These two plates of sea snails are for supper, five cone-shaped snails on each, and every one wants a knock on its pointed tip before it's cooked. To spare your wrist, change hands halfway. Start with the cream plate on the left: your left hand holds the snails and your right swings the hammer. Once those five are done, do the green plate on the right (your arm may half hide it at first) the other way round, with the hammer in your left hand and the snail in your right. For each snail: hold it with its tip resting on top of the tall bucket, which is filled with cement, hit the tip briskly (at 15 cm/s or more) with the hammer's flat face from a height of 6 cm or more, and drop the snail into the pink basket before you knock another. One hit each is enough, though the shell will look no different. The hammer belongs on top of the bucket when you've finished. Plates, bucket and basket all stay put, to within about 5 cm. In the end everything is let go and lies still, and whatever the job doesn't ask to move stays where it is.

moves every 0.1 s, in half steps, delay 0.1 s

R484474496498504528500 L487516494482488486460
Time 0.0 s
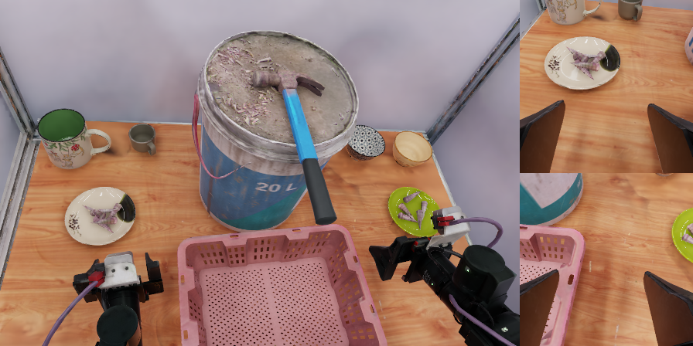C555 R594675338470536588595507530089 L461694329475509596597498525088

R467446490497510556500 L471534488463478471460
R455418488496512576500 L459524491457464458460
R449394488499512585500 L448516497454452450477
R442380493499508589471 L445532491446444447482
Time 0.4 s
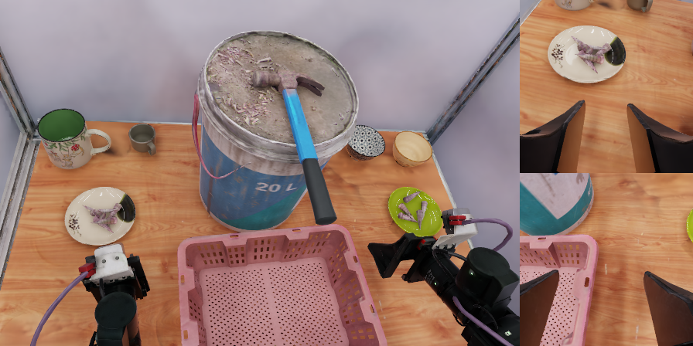C555 R591672337467532589593527525089 L458694329470521593594490533040

R440364498501506591471 L444544483441440444493
R437356502500502593479 L444542479444432449500
R435350506500500593500 L446536479446428451500
R430348509498496593500 L450530480449424457500
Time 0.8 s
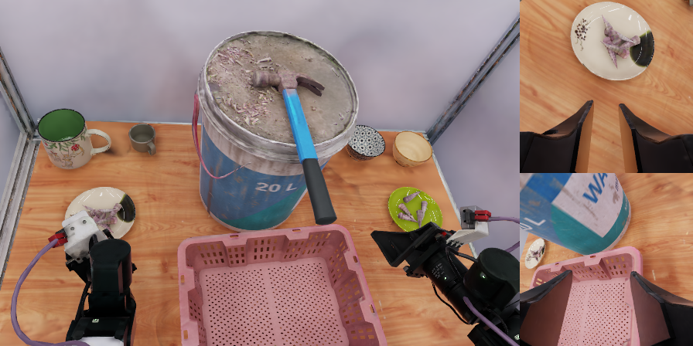C555 R583660335461523589578560519061 L451695332456550575578479559028

R428344513496494594500 L448522479452420464500
R421348518492490592500 L450516484455416474500
R417350520488488591500 L449512486454412482500
R406350524487484587500 L456506498456412494500
